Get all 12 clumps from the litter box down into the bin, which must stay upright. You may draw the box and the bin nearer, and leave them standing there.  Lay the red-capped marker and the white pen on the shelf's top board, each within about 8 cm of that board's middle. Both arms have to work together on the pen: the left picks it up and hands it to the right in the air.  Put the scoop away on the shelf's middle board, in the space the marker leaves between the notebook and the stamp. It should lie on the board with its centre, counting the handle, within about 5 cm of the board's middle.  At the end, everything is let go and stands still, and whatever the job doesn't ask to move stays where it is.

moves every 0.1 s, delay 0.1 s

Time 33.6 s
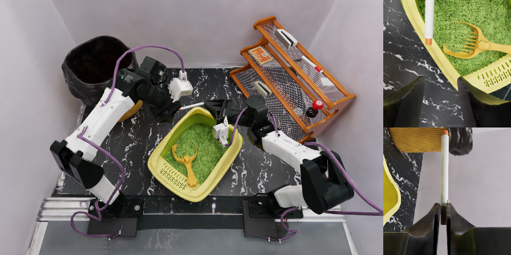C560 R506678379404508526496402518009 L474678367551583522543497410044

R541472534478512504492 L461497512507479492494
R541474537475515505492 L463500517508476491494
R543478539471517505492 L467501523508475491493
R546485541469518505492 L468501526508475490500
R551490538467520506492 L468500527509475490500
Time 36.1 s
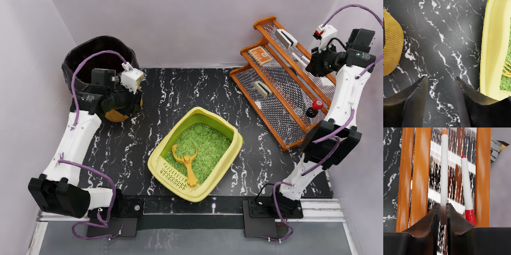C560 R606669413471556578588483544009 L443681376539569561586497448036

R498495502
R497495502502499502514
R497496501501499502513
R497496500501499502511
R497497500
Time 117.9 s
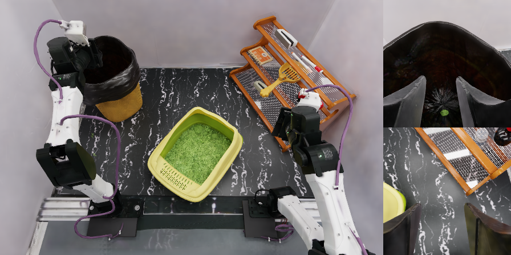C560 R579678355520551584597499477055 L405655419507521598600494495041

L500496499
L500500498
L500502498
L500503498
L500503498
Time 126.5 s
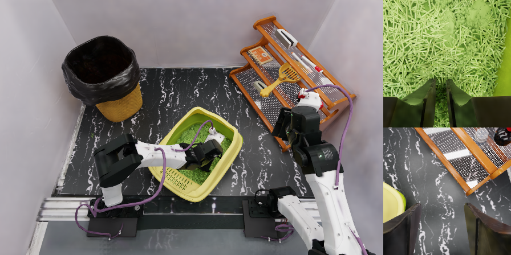C560 R579678355520551584597499477055 L509739343534582546585493448013

L499501499499500500504
L499500498
L500488502
L500476506
L501469507
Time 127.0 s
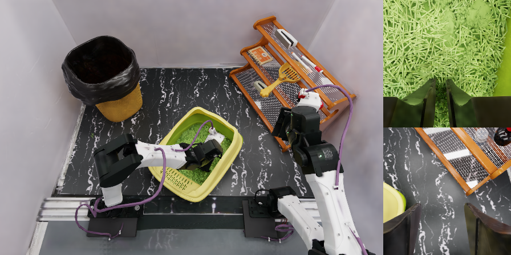C560 R579678355520551584597499477055 L509739342534582545585493448013

L502461510
L506461513503499498500
L508464514505499496500
L509469514506499495500
L508473513506499495500
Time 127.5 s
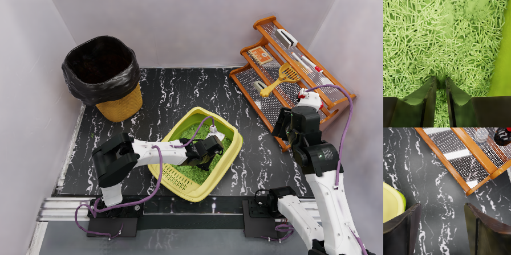C560 R579678355520551584597499477055 L508735341531586539585493447013

L509473514506499495500
L510473515507499494500
L510475514507499494500
L507481511506499496500
L504491508504499498500
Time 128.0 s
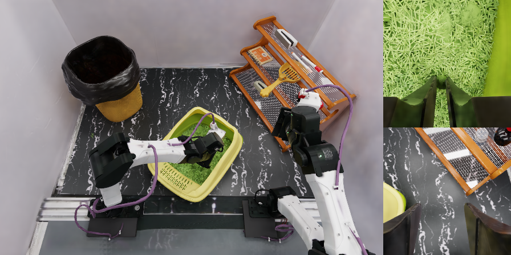C560 R579678355520551584597499477055 L509730343534584541584492447013

L502498505
L500503503
L500503502
L501503501
L500503500
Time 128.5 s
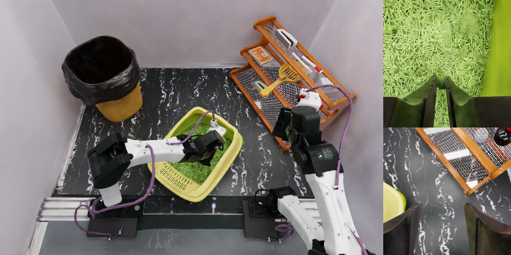C560 R579678355520551584597499477055 L510728345535583544585492447013

L500503499
L500504499
L499504499
L499504499
L499504499
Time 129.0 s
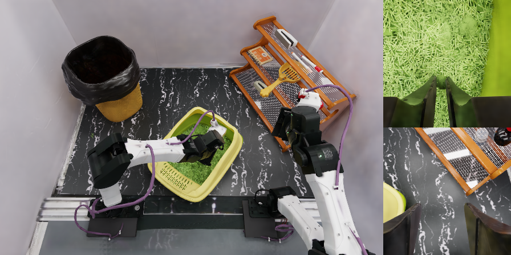C560 R579678355520551584597499477055 L510728345536582545585492447013

L499504499
L499488498
L499471497500501502500
L497445498
L495423499502501502500
L481413505507499499500
L466411511511498498500
L448419519516496496500
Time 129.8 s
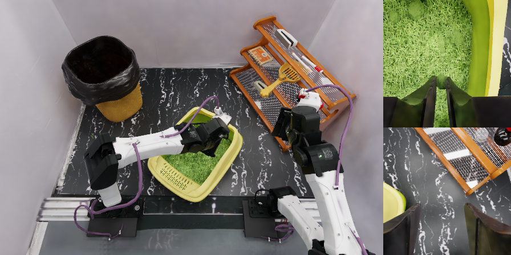C560 R579678355520551584597499477055 L513711347537580546584491447013

L441424529520494495500
L439428534523494493500
L440434534524494492500
L444439534525495492500
L448438535525495491500
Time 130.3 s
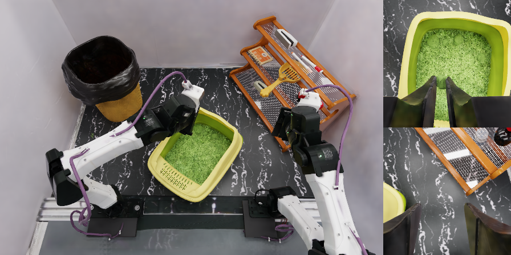C560 R579678355520551584597499477055 L492678360541560569588493454013

L450439538525496491500
L449440539525496491500
L447449540522497492500
L447456541519498493500
L447467543515498495500
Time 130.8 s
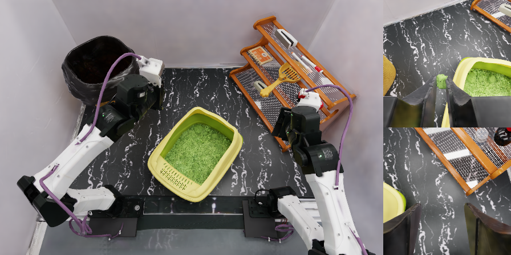C560 R579678355520551584597499477055 L466657377533532589594495467013

L448476544512499497500
L449481545510499498500
L449485548509500499500
L449486549508499499500
L448482548509499499500
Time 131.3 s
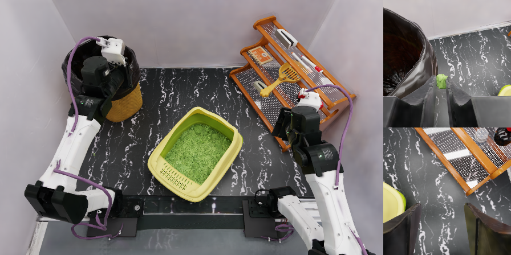C560 R579678355520551584597499477055 L441653394520524595598494481013

L447483545508499499500
L446487543507498500500
L452492537506498500500
L459495531505499501500
L474493522505501501500
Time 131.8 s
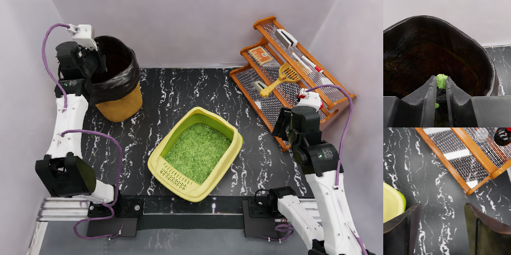C560 R579678355520551584597499477055 L413654412506522597600494495013

L484488517505503501500
L496485510506504501500
L503483506506505501500
L507485503505505501518
L507487503504505501518
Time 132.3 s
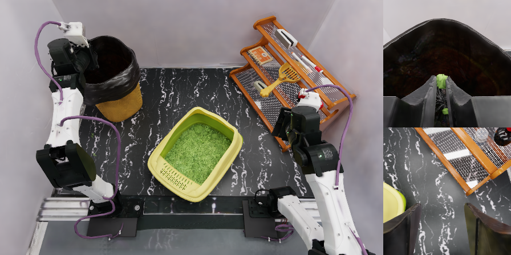C560 R579678355520551584597499477055 L404656418502522597600494499013

L507487503504505501515
L507487503504505500500
L506490502503504500500
L504494502502503500500
L502498501
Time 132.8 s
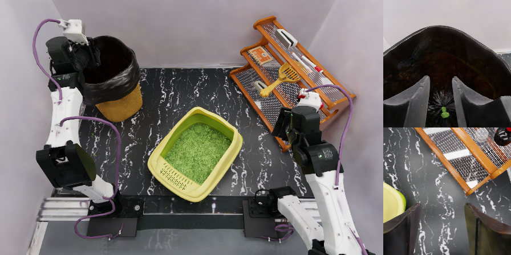C560 R579678355520551584597499477055 L405653418506519598600494495031

hold
hold
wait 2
L513500494500503500500
L527499488499507500500
L552497475498514501512
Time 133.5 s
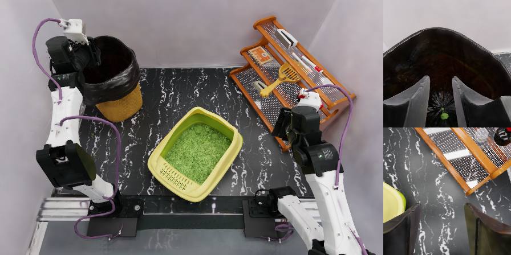C560 R579678355520551584597499477055 L406653419508519598600494493031

L572496463496521501512
L587497452495525501515
L588499447494526502508
L585513447491525503510
L582526449489525504506
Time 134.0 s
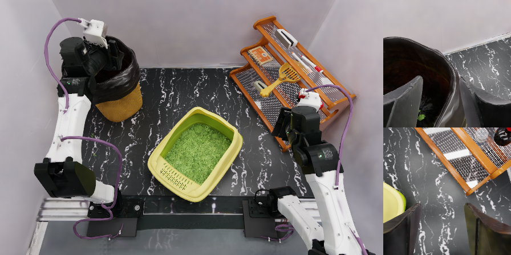C560 R579678355520551584597499477055 L432646409532517593595497468050

L577543450488524505505
L572552450488523507500
L567557450489522508500
L564556451491521509500
L561556452492520510500
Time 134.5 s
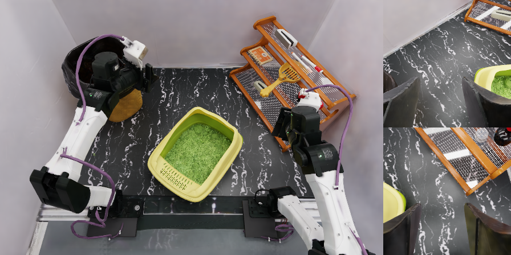C560 R579678355520551584597499477055 L463658393558528576580498440055

L560555454494519510500
L558552457496518510500
L557551459497518509500
L557552461497518509500
L558556463497518510500
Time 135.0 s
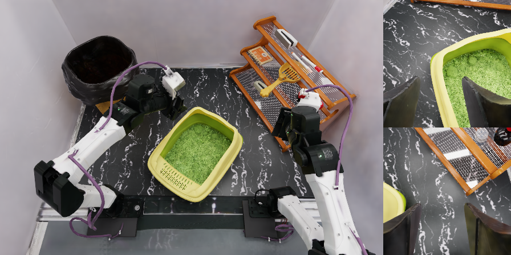C560 R579678355520551584597499477055 L489676376575540554558501419055

L558559463496517510500
L556558462496517510500
L547550467497514509500
L540544471498512508500
L527533480499508506500
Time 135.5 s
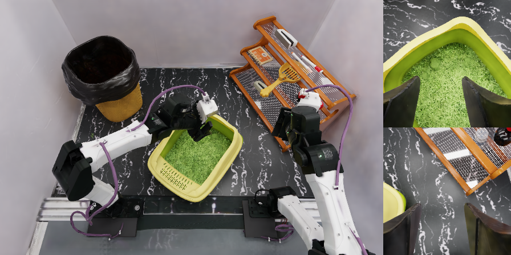C560 R579678355520551584597499477055 L512694362581550531535501406055

L519523485500506504500
L509512492501503502500
L504505495
L501503496
L500504495
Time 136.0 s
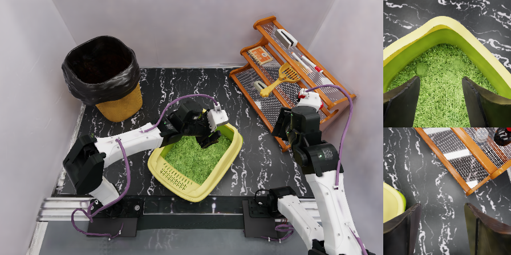C560 R579678355520551584597499477055 L519700359581553525529501404055

L500505495
L500505494
L499505495
L498505496
L497505498
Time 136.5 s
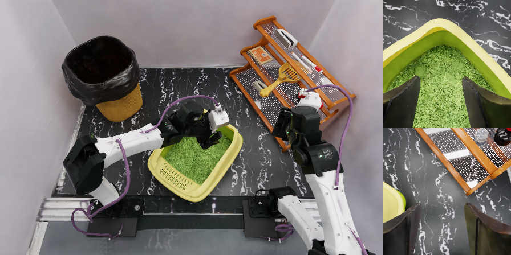C560 R579678355520551584597499477055 L520700358581552525528502404055

L497505499
L497504498
L498503498
L499501499
hold
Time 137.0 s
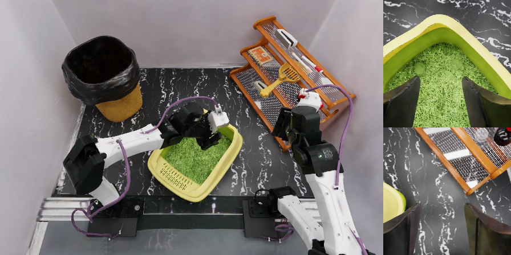C560 R579678355520551584597499477055 L519701358580554525529502404055

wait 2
L499511500500505501500
L499522500501511501500
L499538499502518501500
L501549498503524500500
L502554500503527500500
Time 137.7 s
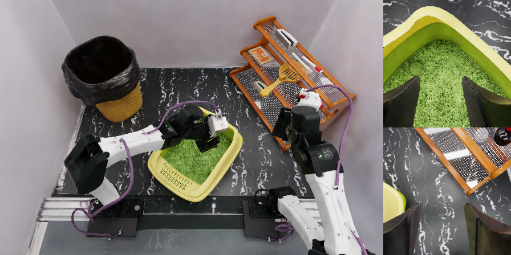C560 R579678355520551584597499477055 L519708357581555518519504402055

L504551499504529498500
L508546498504528496500
L510544496504525495500
L512538495503518495500
L514531494502512495500
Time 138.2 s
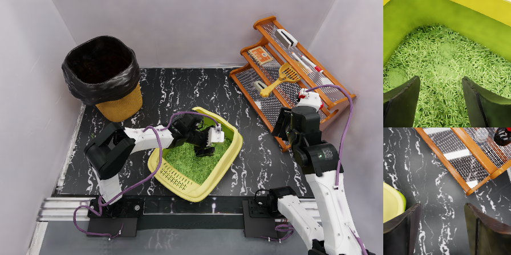C560 R579678355520551584597499477055 L520728357582557497492507401055

L513521496501507495500
L512514497500505495500
L509509497499504496500
L506506495499504498500
L503505494498504498494
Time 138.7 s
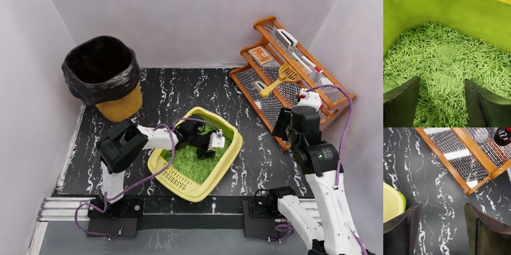C560 R579678355520551584597499477055 L523735358583555495487510401055

L502504494498504499494
L502505494497503499488
L501505494497503499488
L501505494497503499488
L501503496498502500488
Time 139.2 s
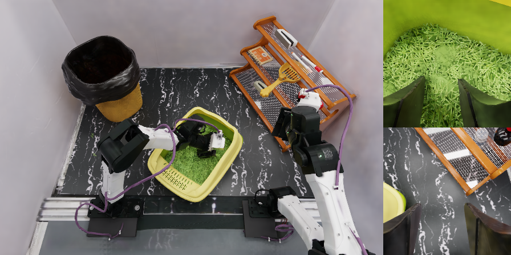C560 R579678355520551584597499477055 L524736357584554493485510402040

L495490499499501500488
L489478502499500500488
L486472503499499500488
L485465503500499500488
L488467506501499499494
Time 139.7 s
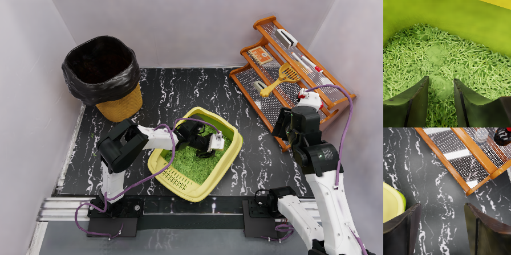C560 R579678355520551584597499477055 L523735355583555489483507402030

L492474506501499499494
L495482506501499500494
L497485506501498500504
L498484507
L499482508503498498500
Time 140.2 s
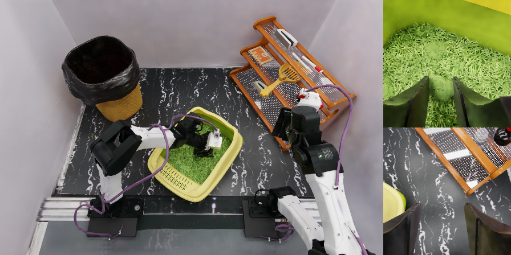C560 R579678355520551584597499477055 L521732355582555488482506402030

L500482509503498498500
L501484509503498498500
L502490506
L500499502
L498504500
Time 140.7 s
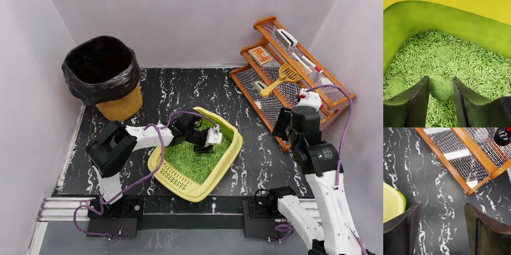C560 R579678355520551584597499477055 L521727357584553490483508402030

L499505500
L499504500
L499504500
L499504500
L499504500
L499504500
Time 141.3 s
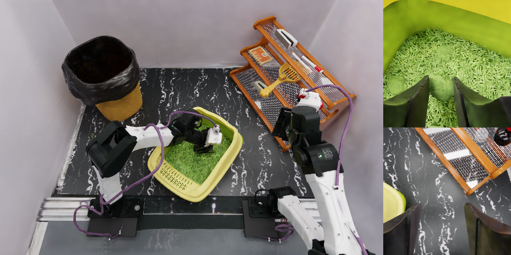C560 R579678355520551584597499477055 L521727357584554491484508402030

L499503499
L500503499
L500489499498494500500
L500475498497487500500
L499448500496475499500
L498424501494465498500
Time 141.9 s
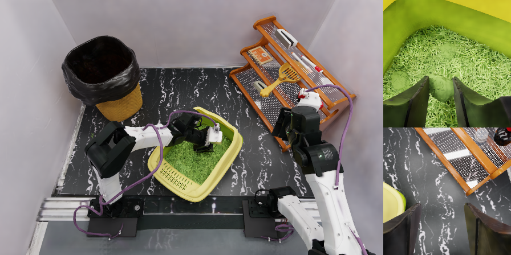C560 R579678355520551584597499477055 L520725358583555496491508401030

L488413505494463495500
L478413515493462493500
L462422527494467491500
L451431533495473490500
L443436537496478490500
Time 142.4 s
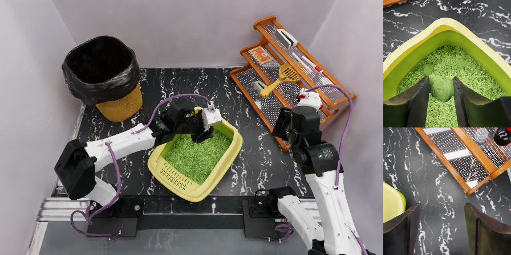C560 R579678355520551584597499477055 L513693361584547527528506404030

L442436535498481489500
L447432530500485487500
L450430525500488486500
L448433525501489486500
L446437527501488486500
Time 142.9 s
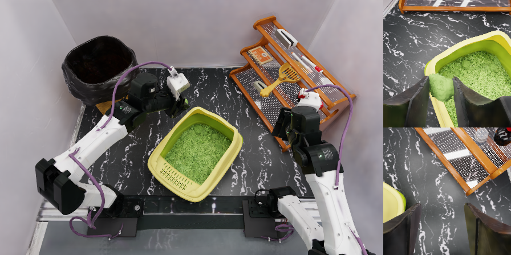C560 R579678355520551584597499477055 L489669377578535551554502416030

L441448529501486488500
L439456531502484489500
L436467534502482490500
L434475537503479491500
L432480541504478493500
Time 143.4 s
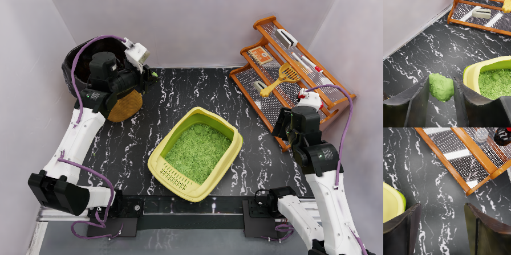C560 R579678355520551584597499477055 L461653391565525572574498433030

L432480545505477493500
L429482550506475494500
L426487551506473495500
L424493548505472497500
L422495545504471498500
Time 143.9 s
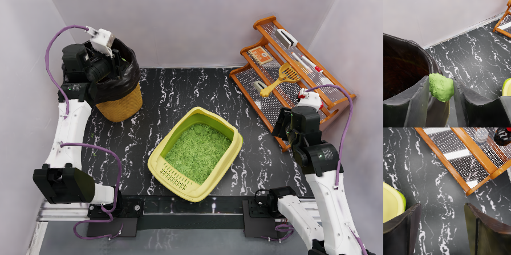C560 R579678355520551584597499477055 L435652404543521588590495457030

L430495538504473498500
L438495533504476499500
L455494525504482499500
L466491520505486499500
L479489514505491499500
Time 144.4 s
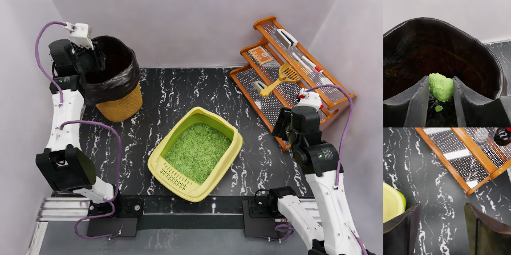C560 R580678355520551584597499477055 L410656416513523596599495488030

L487487510506494499500
L492486508506496499518
L494487508505497499518
L495488508505498499514
L495489507505498499500
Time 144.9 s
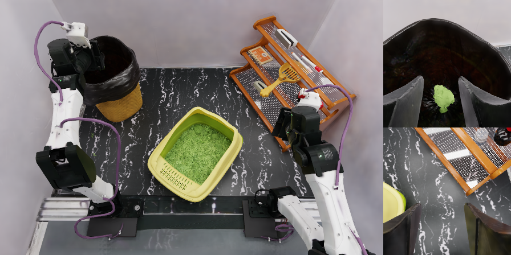C560 R580678355520551584597499477055 L407656417509522597600495492047

L496490507504498499500
L496495505
L498497503
hold
hold
